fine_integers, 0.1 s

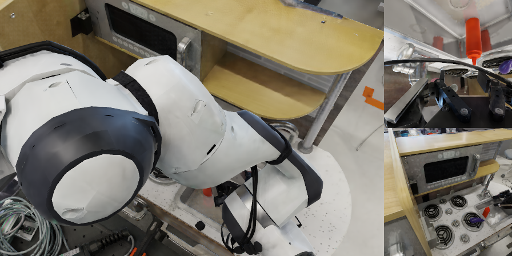R 587 -167 71, 49 63 -61, -77 63 3, 61. Camera 215 -306 897, 44 30 -84, 56 -83 0
58659,-16740,7115,-9593,20651,5116,6147

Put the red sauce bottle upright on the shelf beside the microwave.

57272,-14743,6912,-9557,20675,4677,6146
